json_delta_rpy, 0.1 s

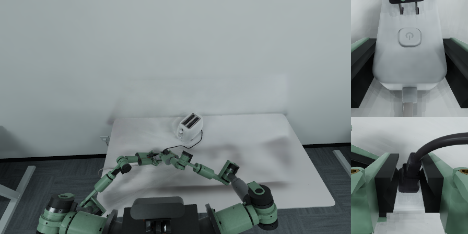R 513 8 70, 65 33 -68, 43 -90 -3, 18. L 495 44 21, 33 -69 -64, -90 -43 -1, 49. Camera -129 -35 1272, 64 -4 -77, -5 -100 2

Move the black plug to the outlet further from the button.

{"right": {"position": {"x": 1.7, "y": -1.4, "z": 6.4}, "rotation": {"roll": -1.3, "pitch": -1.1, "yaw": 0.0}, "grip": 0.05}, "left": {"grip": 0.49}}
